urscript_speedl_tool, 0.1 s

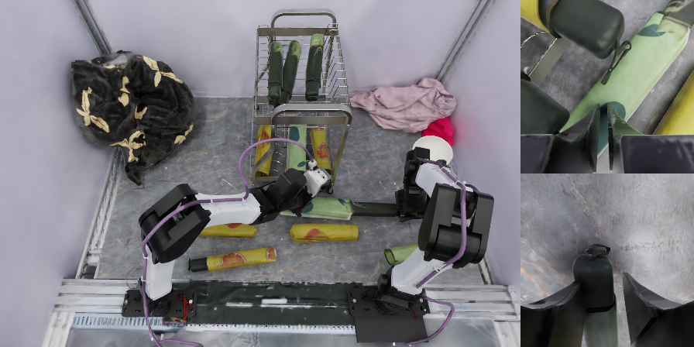R 420 941 413, 34 94 -6, -10 -2 -99, 34. L 126 902 445, 66 59 46, 56 2 -83, 8. Camera 962, -2 86 51, 100 2 0

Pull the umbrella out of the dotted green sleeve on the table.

speedl(in_tool([0.072, 0.005, 0.037, 0.00, 0.00, 0.00]), a=5) # right
rq_move(255) # right
speedl(in_tool([0.000, 0.000, 0.000, 0.00, 0.00, 0.00]), a=5) # left
rq_move(234) # left
